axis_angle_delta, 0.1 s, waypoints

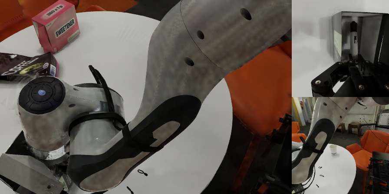R 678 320 70, 22 1 -98, 97 10 22, 17. Camera 326 486 755, 30 -54 -79, -87 -49 0

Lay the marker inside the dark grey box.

position: 1.2 0.5 -0.7; rotation: 0.35 -0.91 0.21 1.4; gripper: 2.3
